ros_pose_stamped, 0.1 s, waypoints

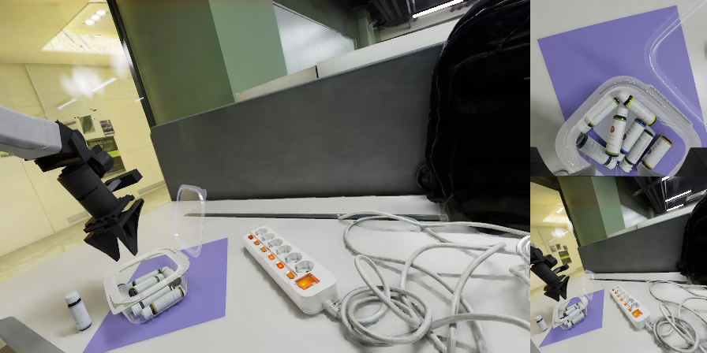R 391 236 116, 32 -2 -95, 37 -92 15, 46. Camera 148 -328 329, 81 54 -23, 50 -84 -22
pose: {position: {x: 0.3911, y: 0.2364, z: 0.1161}, orientation: {x: 0.966, y: 0.198, z: 0.157, w: 0.045}}
gripper: {position: 0.0457}

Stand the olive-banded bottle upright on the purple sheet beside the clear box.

pose: {position: {x: 0.3963, y: 0.2339, z: 0.1193}, orientation: {x: 0.978, y: 0.109, z: 0.179, w: -0.003}}
gripper: {position: 0.0461}
